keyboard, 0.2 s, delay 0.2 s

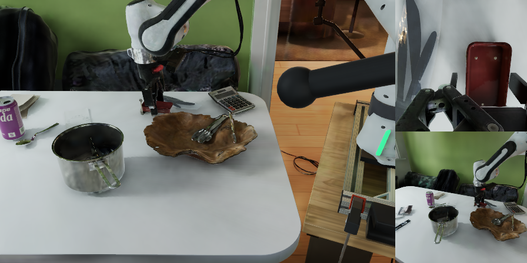R -134 601 1099, 11 99 -2, -21 0 -98, 70. Camera 631, 0 53 85, 100 0 0

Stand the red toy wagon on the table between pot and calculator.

> r21 z18
